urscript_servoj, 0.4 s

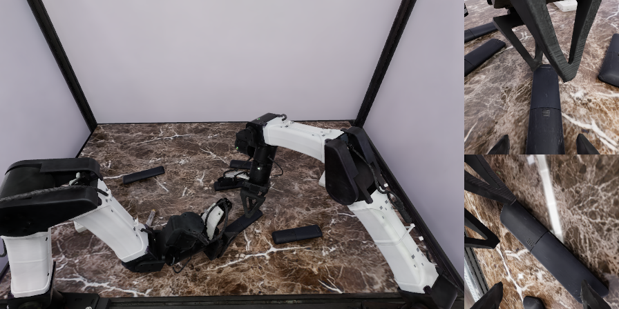R joints 46 145 127 -88 -28 -37, 263 -54 50, -50 20 -84, 82 -21 -54, 66. L joints -69 113 35 50 -21 -10, 210 11 33, 62 -65 -45, -73 -69 0, 58. Camera -174 -20 663, 73 3 -68, 4 -100 -1
servoj([0.7952, 2.5266, 2.2218, -1.5426, -0.4938, -0.6406]) # right
rq_move(77) # right
servoj([-1.2062, 1.9693, 0.6083, 0.8703, -0.3605, -0.1694]) # left
rq_move(100) # left

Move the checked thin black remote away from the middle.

servoj([0.6769, 2.4421, 1.9894, -1.3587, -0.8388, -1.5999]) # right
rq_move(74) # right
servoj([-1.1927, 2.0503, 0.6481, 0.9139, -0.3379, -0.1430]) # left
rq_move(99) # left
